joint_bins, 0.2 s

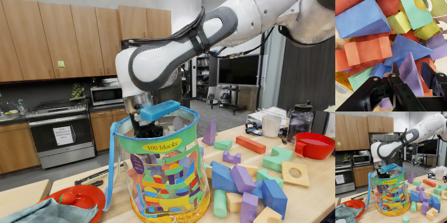R joints 4 32 36 -92 -15 108 26, 524 354 156, -18 -6 -98, -29 96 -1, 38. Camera 113 556 437, 80 -53 -27, -57 -82 -7

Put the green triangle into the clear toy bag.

127 118 131 139 134 111 125 107
